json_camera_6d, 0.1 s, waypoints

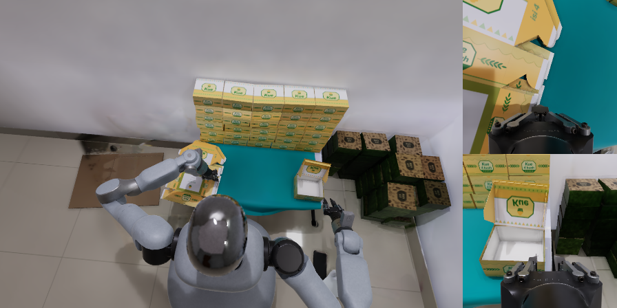R 486 231 1242, 6 -41 91, 100 9 -3, 29. L -75 149 1372, 39 41 82, 92 -25 -31, 0. Camera 1303, 2 -48 -88
{"right": {"position": [0.486, 0.231, 1.242], "rotation": [0.073, -0.908, -0.413, 0.995, 0.092, -0.027], "gripper": 0.029}, "left": {"position": [-0.075, 0.149, 1.372], "rotation": [-0.076, -0.879, 0.471, 0.917, -0.248, -0.313], "gripper": 0.000}}

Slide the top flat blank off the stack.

{"right": {"position": [0.486, 0.231, 1.242], "rotation": [0.074, -0.908, -0.412, 0.996, 0.090, -0.019], "gripper": 0.030}, "left": {"position": [-0.077, 0.151, 1.375], "rotation": [-0.085, -0.878, 0.471, 0.913, -0.258, -0.315], "gripper": 0.000}}
